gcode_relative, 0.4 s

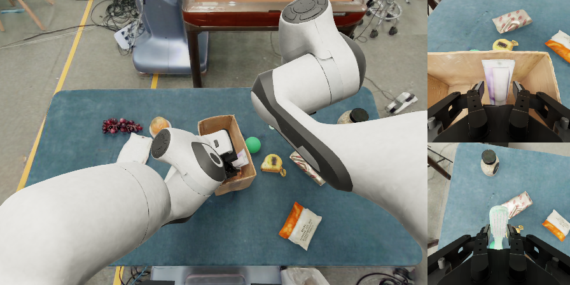R 595 -252 300, 6 -32 -94, -99 -17 0, 30. L 487 -67 126, 17 -55 -82, -96 -29 0, 50. Camera 230 -15 859, 41 2 -91, 2 -100 -1

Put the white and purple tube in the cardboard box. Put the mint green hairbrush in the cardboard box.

T1 G91 G1 X-12.9 Y38.4 Z0.5 A-2.7 B-0.5 C1.3 S0.0
T2 G91 G1 X-4.6 Y15.3 Z23.4 A0.0 B0.2 C-0.1 S59.6
